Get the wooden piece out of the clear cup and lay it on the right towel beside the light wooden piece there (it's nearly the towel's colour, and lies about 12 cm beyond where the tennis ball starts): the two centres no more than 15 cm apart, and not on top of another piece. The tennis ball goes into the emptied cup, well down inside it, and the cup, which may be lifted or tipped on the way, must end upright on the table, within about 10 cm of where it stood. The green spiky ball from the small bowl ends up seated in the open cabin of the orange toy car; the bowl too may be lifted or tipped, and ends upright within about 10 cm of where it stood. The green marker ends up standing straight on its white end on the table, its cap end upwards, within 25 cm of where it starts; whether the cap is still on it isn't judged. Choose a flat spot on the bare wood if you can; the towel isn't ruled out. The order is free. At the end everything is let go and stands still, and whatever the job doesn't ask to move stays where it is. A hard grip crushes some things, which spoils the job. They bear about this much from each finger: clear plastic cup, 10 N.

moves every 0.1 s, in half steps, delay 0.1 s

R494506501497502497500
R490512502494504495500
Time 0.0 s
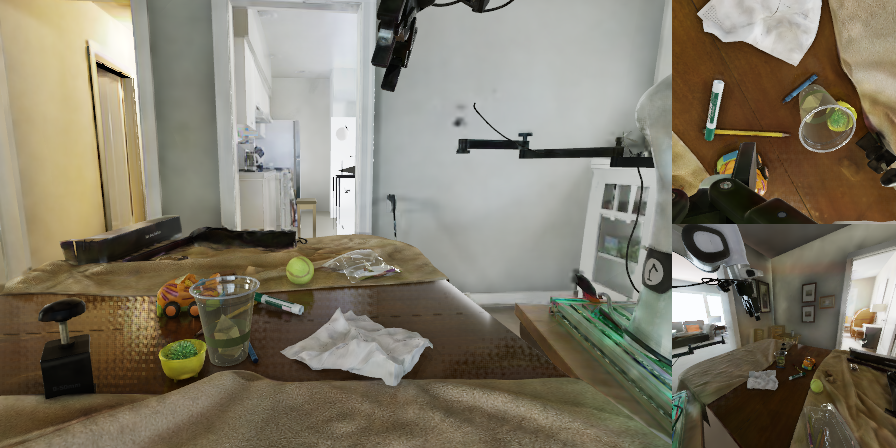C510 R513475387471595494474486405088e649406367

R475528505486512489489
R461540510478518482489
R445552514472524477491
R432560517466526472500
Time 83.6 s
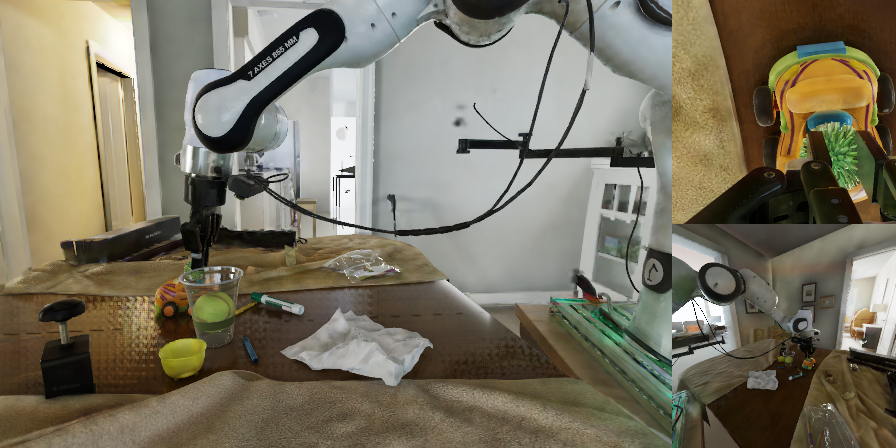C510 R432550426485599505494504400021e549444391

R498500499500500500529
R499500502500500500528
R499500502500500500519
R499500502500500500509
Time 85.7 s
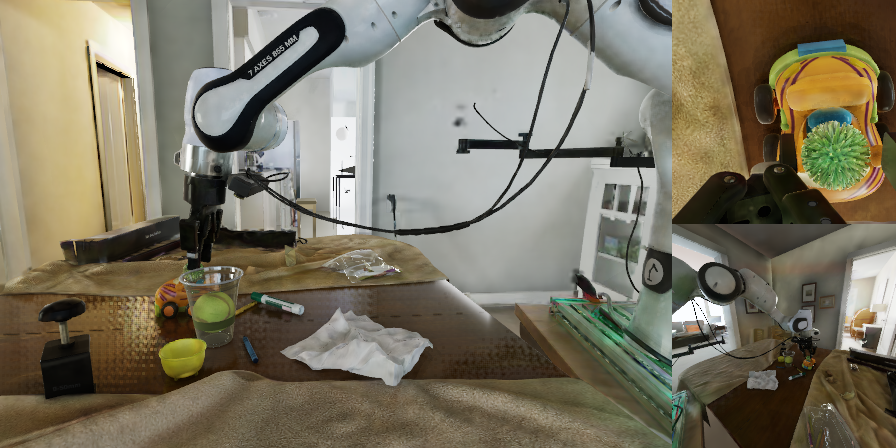C510 R432549426484599505494504400050e549444391

R531446500498508490490
R550446499494514485490
R570462505490524477492
R586478508488532470500
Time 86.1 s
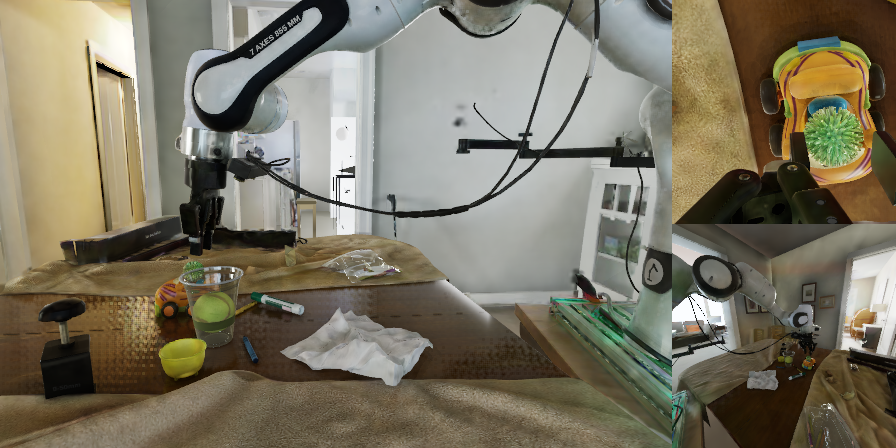C510 R434542426487599504490503401040e551440390

R595500510485538467500
R595514507484540466500
R584530504484540469500
R571536501484536472500
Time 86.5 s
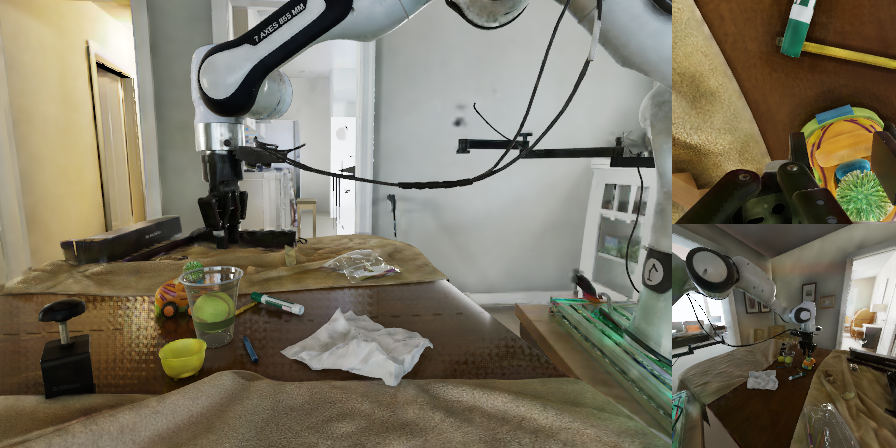C510 R446541429501600502475502403040e553438391

R552536499485530477500
R540538499487526481500
R527536499487522484500
R520532498487518487500
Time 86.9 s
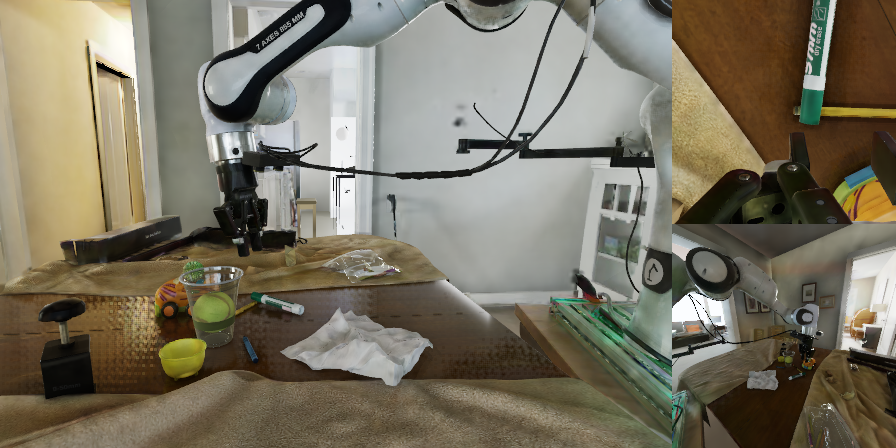C510 R457545430515599496459502409040e553439392

R513528497489514491500
R508524496489512491500
R505518497491510492500
R505518497491510492500
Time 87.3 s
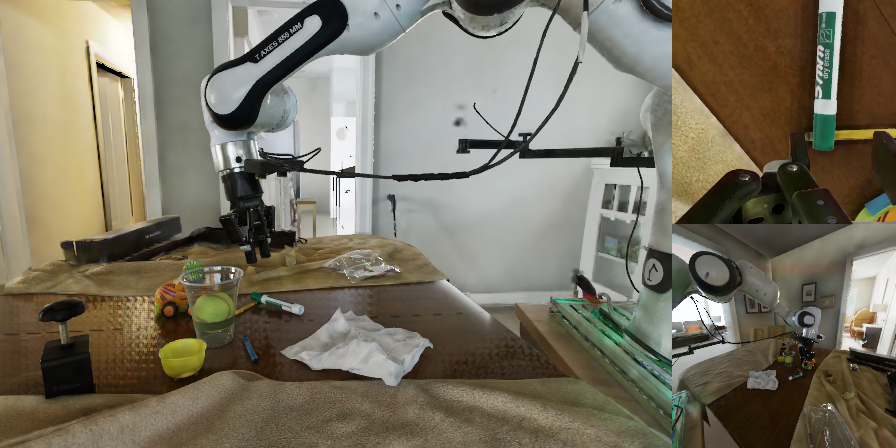C510 R460548431519598492453502412040e552441393

R505518497491512492500
R505518497489510494500
R501516496491508495500
R497512495491506498500
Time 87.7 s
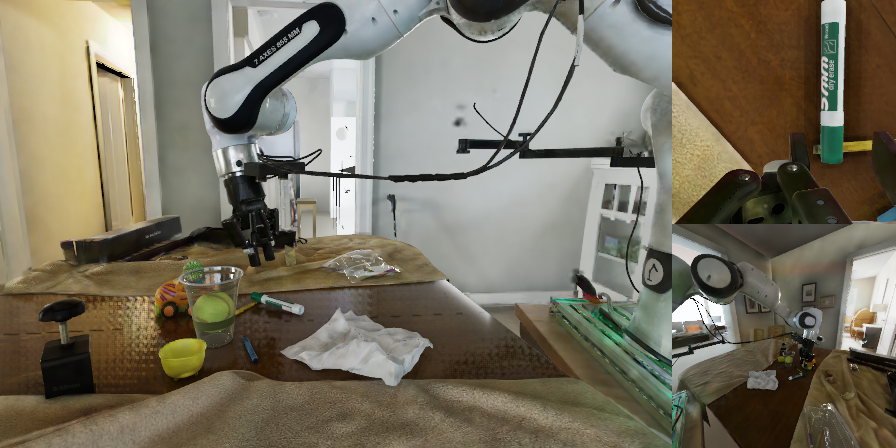C510 R462550431522597491450503414040e551443394

R495508493493504499500
R495506493493504499500
R495506493493504499500
R495506493493504499500
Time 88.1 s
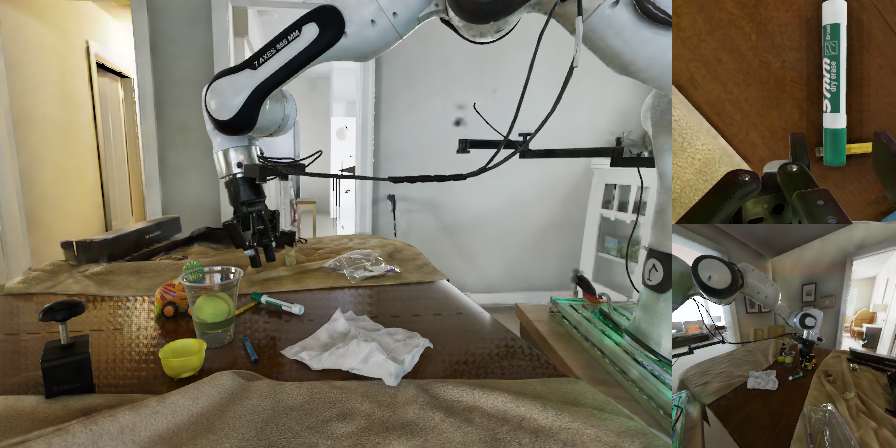C510 R462551431522597490449503414040e551443394

R495506496494502498500
R496506499
R496504499
R496502499
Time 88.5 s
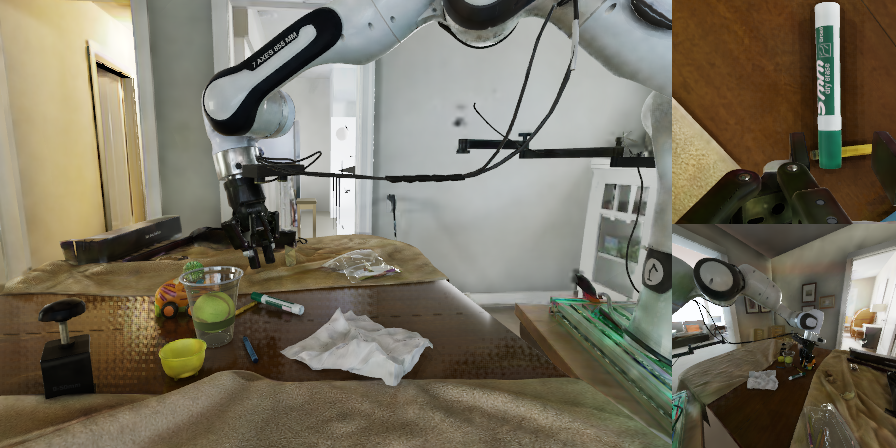C510 R462551430523597487448501415040e550445395

hold
hold
hold
hold
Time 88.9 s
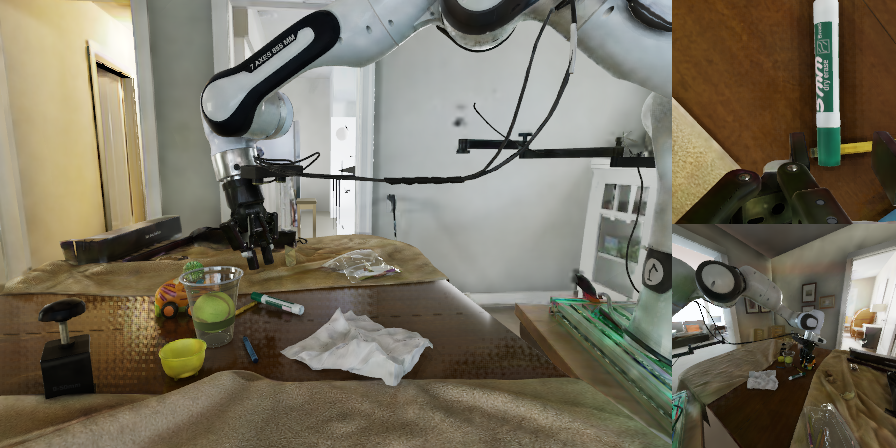C510 R461551431523596487448501415040e550446395

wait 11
R504506498
R508514496
R512534492
R516552490
R511546493
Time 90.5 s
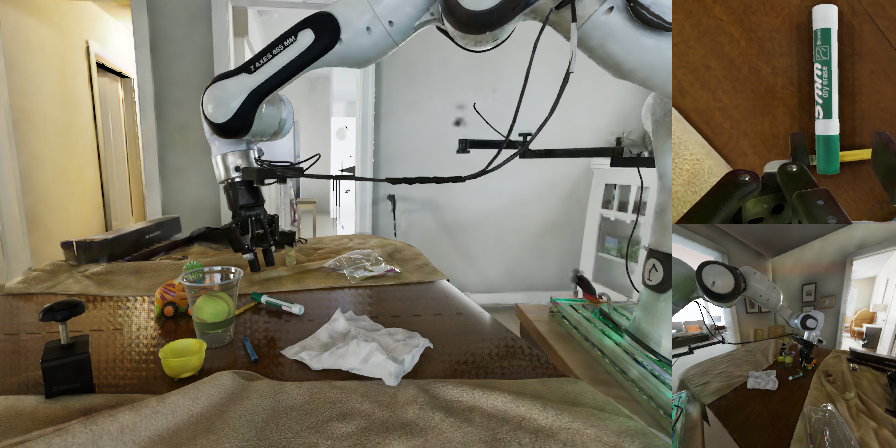C510 R462553429524596486448501415040e550446395

R508550493
R504548495
R504548495503500505500
R503542497
